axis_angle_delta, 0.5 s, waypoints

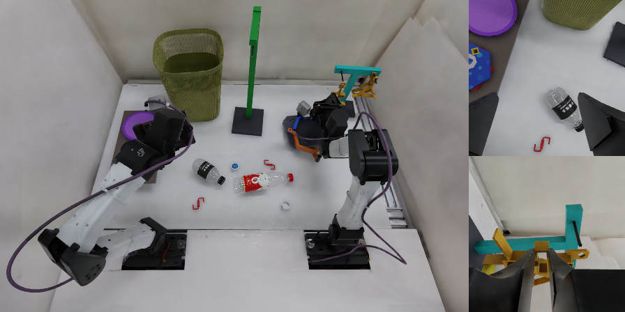R 520 -338 165, 100 0 0, 0 -7 100, 16. L 271 236 263, 83 18 -53, 29 -95 12, 90. Camera -190 44 943, 50 -1 -87, -1 -100 0

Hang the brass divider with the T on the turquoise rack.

right position: 2.0 -0.4 0.2; rotation: -0.97 0.15 -0.17 2.7; gripper: 0.0
left position: 0.0 0.0 0.0
